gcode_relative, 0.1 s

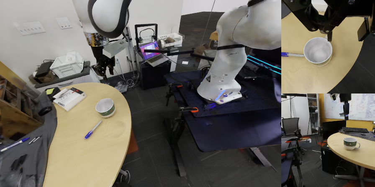R 589 -82 280, 11 -4 -99, -49 -87 -2, 54. Camera 422 375 558, 1 -71 -70, -99 9 -10

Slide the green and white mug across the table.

G91 G1 X15.7 Y-1.7 Z-18.1 A0.6 B0.7 C-3.2 S54.1
